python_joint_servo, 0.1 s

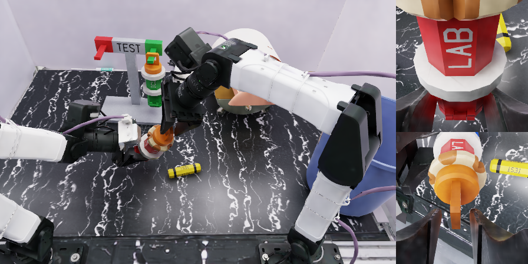R joints 49 94 92 -56 -5 36, 234 17 210, 29 45 -85, 30 -88 -36, 30. L joints -19 80 28 16 51 50, 267 91 86, 23 -91 -35, -93 -10 -35, 46. Camera -254 -10 708, 69 -6 -72, -2 -100 6
right.servo_j([0.858, 1.646, 1.607, -0.975, -0.090, 0.636])
right.gripper.move(0.030)
left.servo_j([-0.340, 1.390, 0.485, 0.283, 0.893, 0.875])
left.gripper.move(0.046)

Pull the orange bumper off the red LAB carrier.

right.servo_j([0.857, 1.681, 1.609, -0.966, -0.104, 0.625])
left.gripper.move(0.000)
